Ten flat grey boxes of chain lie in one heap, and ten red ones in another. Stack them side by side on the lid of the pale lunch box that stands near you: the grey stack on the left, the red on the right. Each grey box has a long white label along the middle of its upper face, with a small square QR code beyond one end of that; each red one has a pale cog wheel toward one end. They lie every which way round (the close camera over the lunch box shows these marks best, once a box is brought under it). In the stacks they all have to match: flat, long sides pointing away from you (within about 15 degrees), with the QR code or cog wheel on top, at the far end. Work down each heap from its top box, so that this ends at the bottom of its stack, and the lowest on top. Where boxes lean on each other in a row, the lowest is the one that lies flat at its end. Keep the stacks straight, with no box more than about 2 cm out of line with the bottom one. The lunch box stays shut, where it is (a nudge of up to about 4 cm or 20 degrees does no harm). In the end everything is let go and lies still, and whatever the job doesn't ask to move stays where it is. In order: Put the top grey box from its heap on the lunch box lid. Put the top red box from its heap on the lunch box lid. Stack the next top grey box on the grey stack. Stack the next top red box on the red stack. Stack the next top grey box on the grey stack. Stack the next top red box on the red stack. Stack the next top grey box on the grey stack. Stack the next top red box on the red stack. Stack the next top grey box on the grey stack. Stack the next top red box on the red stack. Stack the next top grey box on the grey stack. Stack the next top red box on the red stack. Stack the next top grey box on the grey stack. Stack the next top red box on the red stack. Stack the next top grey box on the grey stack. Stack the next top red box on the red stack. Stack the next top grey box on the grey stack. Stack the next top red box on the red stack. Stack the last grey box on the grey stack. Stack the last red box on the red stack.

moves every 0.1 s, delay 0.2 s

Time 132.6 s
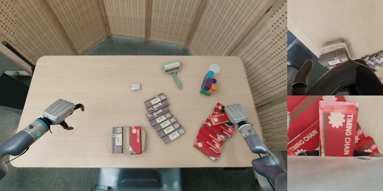C570 R612714298486599496474501597057e599619221 L423673287543588481540500592078e371593202

R503496501
R501499500
R501498500
R502498501
R503498501
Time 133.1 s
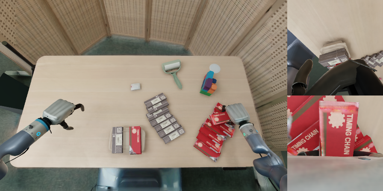C570 R612713298486599496474500597057e600617221 L423673287543588481540500592078e371593202

R502499500
hold
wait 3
R495492500
R489485499
R472481499500501504490
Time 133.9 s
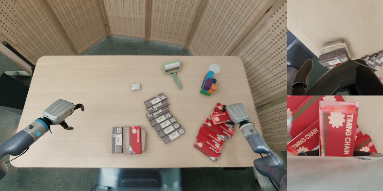C570 R612712298487599496475500597057e600616220 L423673287543588481540500592078e371593202

R457483497499502507490
R442484496498502509490
R438485496498502509490
R435486496498502509490
R434487496498501508490
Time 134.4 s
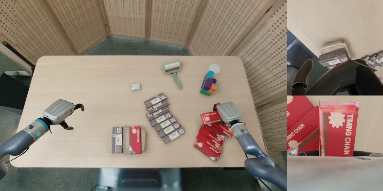C570 R593704297480598495476500597057e604606219 L423673287543588481540500592078e371593202

R432486497500501505490
R433486498
R429488496500501500490
R429489496501501496490
R433490496501501496490
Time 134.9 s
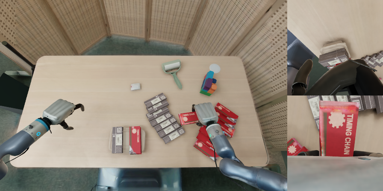C570 R562697294476597495479500598057e600606226 L423673287543588481540500592078e371593202

R438491496501501496490
R454494497501500496490
R464496497501499498490
R482498498
R491499500
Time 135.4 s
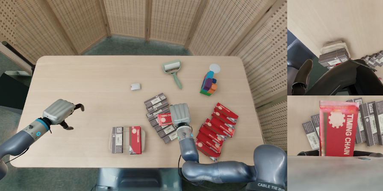C570 R536693292486599497481500598057e583616240 L423673287543588481540500592078e371593202

R498500500
R497500500
R497500500
R497500501
R498499501
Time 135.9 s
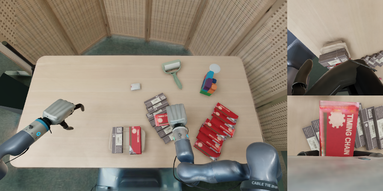C570 R533693291486599497481500598057e580618242 L423673287543588481540500592078e371593202

hold
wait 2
R491494503500506504490 L510500502499501501500
R483487506500512507490 L520500504497501502500
R470489511500517510490 L537500507495501503500
R461494513499521512490 L545501510494500504500
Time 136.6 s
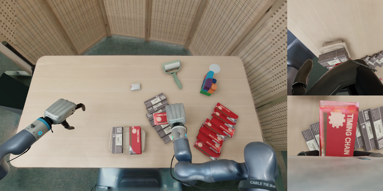C570 R531691292483598498486499599057e577619243 L426673288543588480540502592078e373591206

R464499509499518512490 L555501511494500503505
R473502505499514509490 L558502512495499503505
R489502502499508504490 L561503511497498502505
R496501500 L561503511500496501500
L560504512503494500500
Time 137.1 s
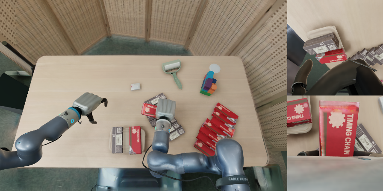C570 R516688297466594505516500599057e560627246 L452674294539588472539512591079e386586234

L561505511505493499500
L561506510507492498500
Re499495504 L561506509508493498500
Re499494504 L555512505506495499500
R501499502 L550517502503497500500
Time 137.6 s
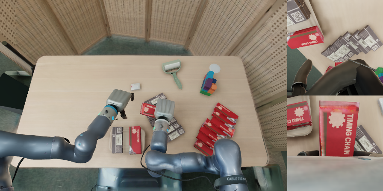C570 R515688297465594505517501599057e559627246 L483676301543589484527504596080e411599253

R501499501 L534519498
L521518495
L511514497
L509510497
L505505499501501500460
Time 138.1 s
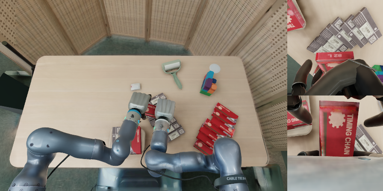C570 R516688298466594505517501598057e558626246 L502685302544589489523501597080e432610256

L502502499500501500460
L500500500500500500470
L500500500500500500475
L500500500500500500475
L500500500500500500475
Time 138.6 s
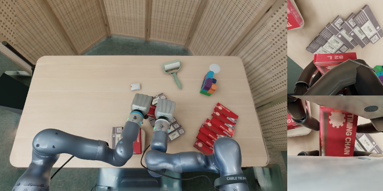C570 R516688297466594505517501598057e558626247 L504687301544589489524500597057e434612256

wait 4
R500499500 L500502500
R500498500 L500504500
R500497500499500501490 L499506500
R498496500 L498507500
R497496500499500501525 L497506501
R496497500500500501525 L496505500
R496498501500499501514 L496504500
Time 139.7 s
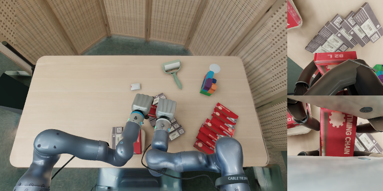C570 R517688297466594504518502598058e559625247 L505687301545589489524499597058e434613256

R501501500499500500506
R502501500
R502501500
R502501499
R509492498
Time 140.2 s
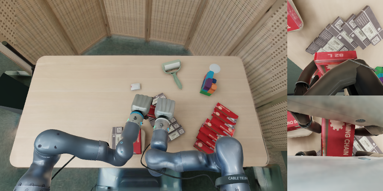C570 R515687298465594504517502599070e559624247 L504688301544589489524500597058e434613255

R515483496
R517470508501499499500 L493500496499504500490
R514462519502498497500 L487501491498508501490
R504471541504490492500 L484501487496517502490
R492487556504482488500 L487501483495525503490
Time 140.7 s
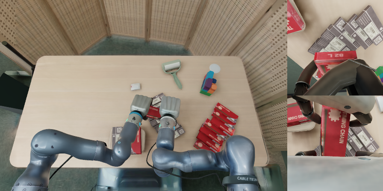C570 R521679299467594503516503599070e564620248 L502689300543589486528501596058e431611256

R489512555503477486500 L487501482495530503490
R488531548501475485500 L489502480495534503490
R490548533496473483500 L489503480497534503490
R490555523494472483500 L489503480498532502490
R491557511490473482500 L489504479500531500490
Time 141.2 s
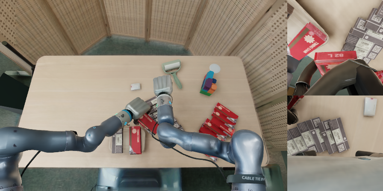C570 R518683323491600499479500598070e563612251 L495690291524589463570510570058e414601255

R493555505488474481500 L489504480502530498490
R491541502491481487500 L491504479501528495490
R492529499494488492500 L492505478500528493490
R495515498497494496500 L492507478500522493490
R496505499 L493509478499516494490
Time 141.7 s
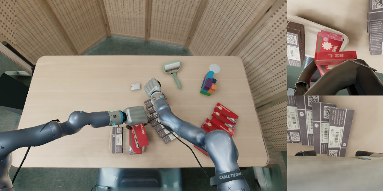C570 R516708328524596486445525580070e553616252 L490692282503591458597507523058e406605250

R498500500 L497513485499509496490
L499517492499503498490
R498501499 L501516495
L501513497
L501510499
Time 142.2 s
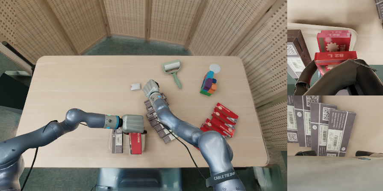C570 R515710328527595486443527578070e550617252 L487699275501591459600501503058e405616247

L500508499
L500504499
L499501498
hold
hold
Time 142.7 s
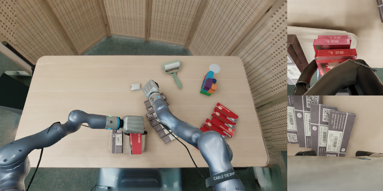C570 R515710328527595486443528578070e549617252 L487703275501591458600500503058e407619246

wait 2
R495508496
R490516492
R490522490
R495523492
R500518495499500500486
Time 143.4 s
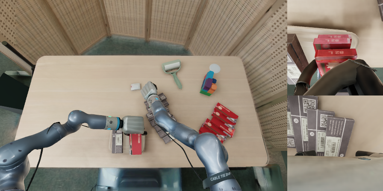C570 R512714326527595486443527577070e547620251 L487703275501591458600500503058e406619246

R500513496499500500486
R501506498500500500462 L500500500500500500516
R501503498500500500467 L500500500500500500516
R501501499499500500485 L500500500500500500512
R500501499499501500485 L501499501499500500505
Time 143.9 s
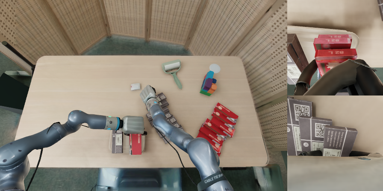C570 R512720324527595486443528577047e544626248 L487703275501591458600500503059e406619246

R500501499500501500486
L502500500
hold
R500495500 L501494500
R500489501 L501488500
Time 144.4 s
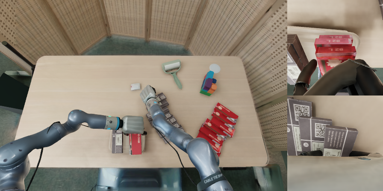C570 R512720324527595486443528577047e544625248 L487703275501591458600501502062e406618246

R499477503 L500479502
R501467506 L499473502
R502476507 L499483503
R503489506 L500495503
R501496503
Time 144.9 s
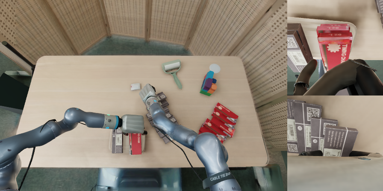C570 R511713324527595485443529577047e547619251 L487695274501590457600500502062e404613247

R500497502
R501497503
R500497503
R500497503
R501498502
R501499501
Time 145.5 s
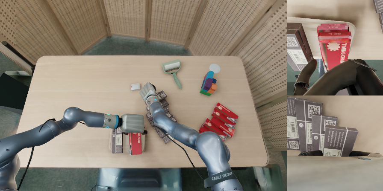C570 R511711324527595485443528577047e548618252 L487694274501590457600500502062e403612247

hold
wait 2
R497491497499497502490 L491496502500497500500
R495482493499495504490 L482491504500493500500
R488474483499490507490 L467487508500484499508
R481472473499485509490 L457484510499477499508
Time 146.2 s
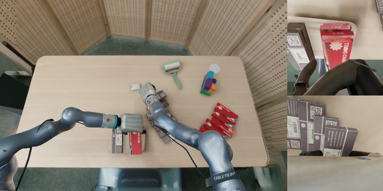C570 R510709323526596485440528575047e551616252 L485693275502591457600501505062e400611245

R473474463499480511490 L446483513499472500510
R470478457498478511490 L442482514499471499508
R467483453499477509490 L440483514499470499510
R465485452501476508490 L441482513499470500508
R464489450503475508490 L441482513499471500506
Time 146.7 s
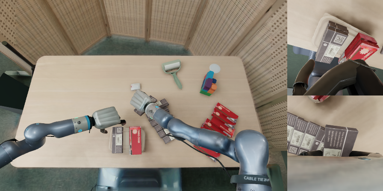C570 R497696306513599490416517551047e569611250 L460684280522590461588499547072e381603227

R464491450505475507490 L441483513499470499500
R462495448507475506490 L447485511499472499500
R460497447509475506490 L453487510499475500500
R461502448509478507490 L465490507500482500500
R462505451508481507490 L475494505500489500500
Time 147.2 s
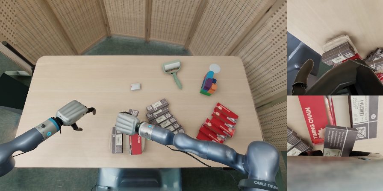C570 R479691281504600506400504508047e577620242 L432675286540588475553500585076e372595207

R472512463504488505490 L489497501500495500500
R482516477502493503490 L497499500
R492516491
R496513495e494518484
R498509498e496513488
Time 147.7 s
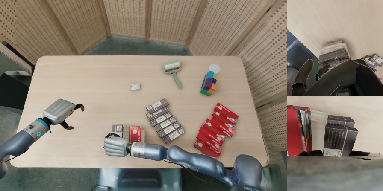C570 R466696264494598517401497483047e574635233 L423673287543589482540500592076e371592202

R498506498
R498502498
R499501499
hold
hold
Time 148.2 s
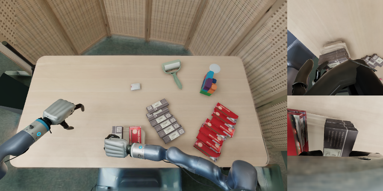C570 R466699264494598517401497483047e573640229 L423673287543589482540500592076e371592202

hold
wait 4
R499500499500500500520
R499500499500500500520
R499500499500500500509
hold
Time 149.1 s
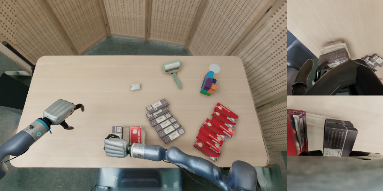C570 R466700263494598517401497483050e573640229 L423673287543589482540500592076e371592202

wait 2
R500488500
R500477500
R521478507501502500500
R542484513500504499500
R556494517496509498500
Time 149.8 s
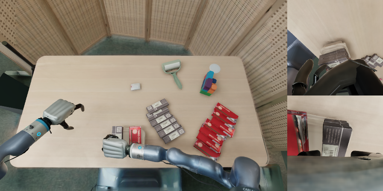C570 R466694263493598516401495484054e576636231 L423673287543589482540500592076e371592202

R560499517495512498500
R561502516492517497506
R560503516490521498506
R560503517488525499509
R561504515485528500508
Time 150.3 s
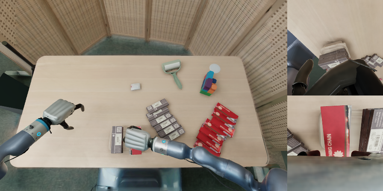C570 R492691270498600506400497505055e591627224 L423673287543589482540500592076e371592202

R561505516485529500509
R561505516484529501508
R561505515484529503509
R561505515485529504508
R562507516486530506509
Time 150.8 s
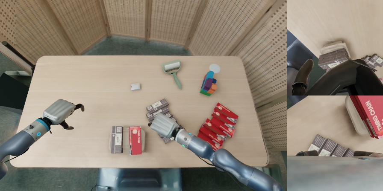C570 R521693278491597479415503553064e602617217 L423673287543589482540500592076e371592202

R562507516488530507508
R561507515489530507509
R561507515491531507508e505492490
R561507515493532507506
R563509514495531504500
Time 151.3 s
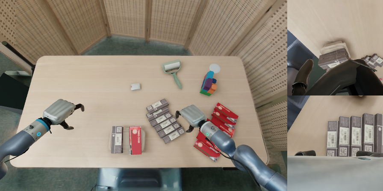C570 R549696286462587468453512588073e606611210 L423673287543589482540500592076e371592202

R560509514495533505500
R560509514496534504500
R558509514496534503500
R557509514496535502500
R555510514496532500500
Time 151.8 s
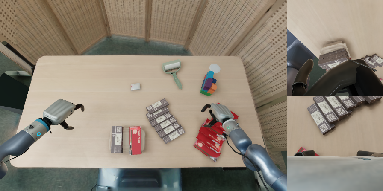C570 R579701294439579490510519598075e607611209 L423673287543589482540500592076e371592202

R555511514496530499500e491496530
R554512515496525499500e488497533
R555511516496519497500
R547513515498515498500
R539516513498512499500
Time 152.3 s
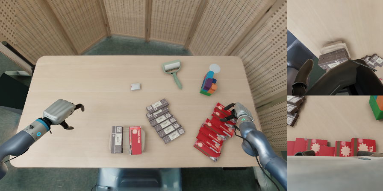C570 R608707301442579517558526577075e602611220 L423673287543589482540500592076e371592202

R522518509499506499500
R509516507501503500500
R499511502
R500503500
hold
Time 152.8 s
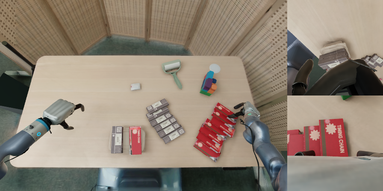C570 R622715306446581523569526567075e594618229 L423673287543589482540500592076e371592202

hold
R501503500
R500507500
R499509499
R498508499
R499507499
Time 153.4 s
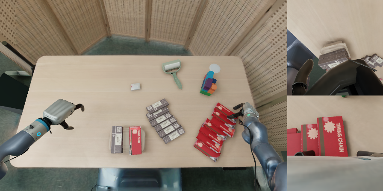C570 R622717306446581524569526567075e593620229 L423673287543589482540500592076e371592202

R500506500
R500504500500500500496
R499503500
R499502500500500500490
R500502500500500500491
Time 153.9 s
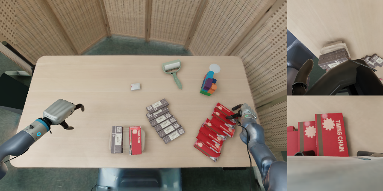C570 R622720305446581524569527567075e591622229 L423673287543589482540500592076e371592202

R500501500500500500460
R501500500500500499462
R501500500500500499480
R500500500500499500481
R500500500500500500481
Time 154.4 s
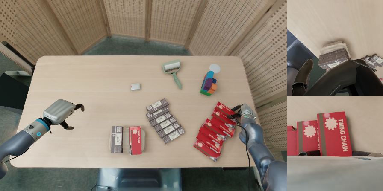C570 R622720305446581524569526567052e591623230 L423673287543589482540500592076e371592202

R501494501
R502488501
R503482502
R505479501
R505486501
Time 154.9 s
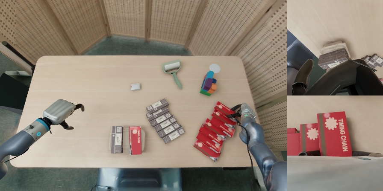C570 R621718306446581523569527567052e592621229 L423673287543589482540500592076e371592202

R505494501
R503498500
R502498500
R502498500
R502498500
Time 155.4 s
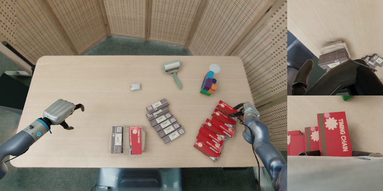C570 R622714306446581524569527567052e595617229 L423673287543589482540500592076e371592202

R502499500
hold
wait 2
R497491499
R493483499500499500490
R476479497503496498490
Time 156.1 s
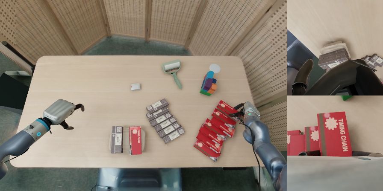C570 R622713306446581524569526567051e595616228 L423673287543589482540500592076e371592202

R461480495505494496490
R447484491507488495490
R444485490509485494490
R442488488510483494490
R439490489510483496490
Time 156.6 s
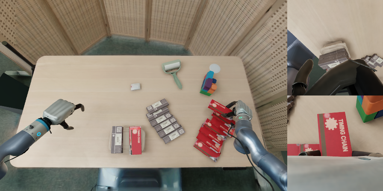C570 R604703304447581525561516577051e601613221 L423673287543589482540500592076e371592202

R437493488509482498490
R437493489508480499490
R437493489506478499490e499504498
R437493489504477500490e499499504
R438491491503476499490
